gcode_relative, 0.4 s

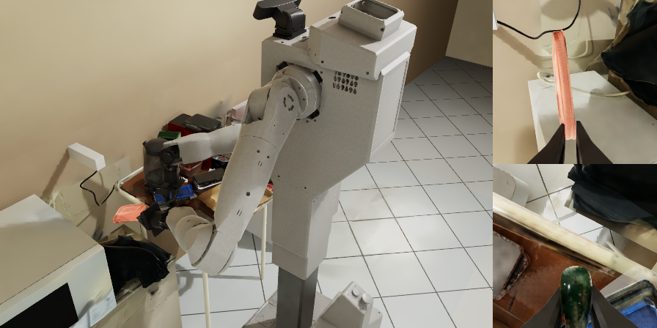R 516 167 79, -9 17 -98, 91 42 -1, 23. L 441 385 176, 91 4 -41, -41 -2 -91, 10. Base. Head -12 65. Camera -685 1224 1337, 50 -65 -56, -79 -61 0

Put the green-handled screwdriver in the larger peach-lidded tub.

T1 G91 G1 X8.3 Y-70.0 Z30.9 A-0.1 B0.1 C-0.1 S0.0
T2 G91 G1 X0.0 Y0.0 Z0.0 A0.0 B0.0 C0.0 S0.0
